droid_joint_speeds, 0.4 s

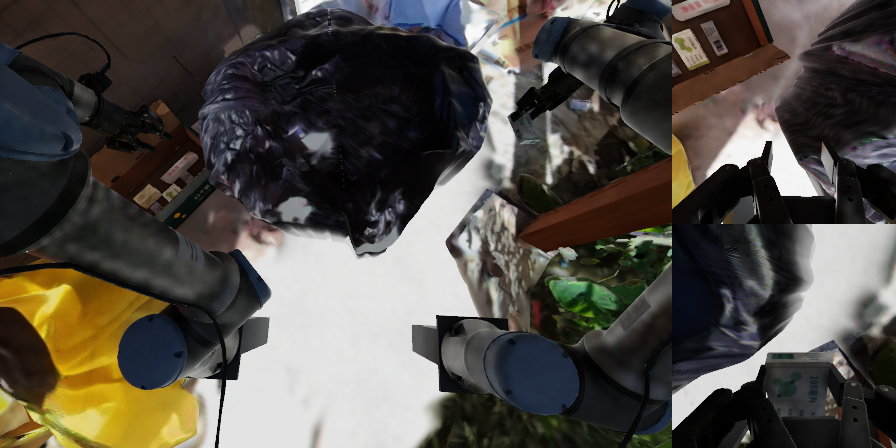R joints -100 -131 -82 -69 105 -31, 627 -490 435, -16 29 -94, 29 -90 -32, 60. L joints -45 -105 -115 -61 72 17, 472 480 498, 9 -35 -93, 47 -81 35, 51. Camera 76 -2 1183, 28 3 -96, 5 -100 -2

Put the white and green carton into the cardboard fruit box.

[0.14, 0.39, -0.25, -0.14, 0.23, 0.21, 0.31, -0.14, 0.36, 0.03, -0.47, -0.15, 0.09, 0.42]
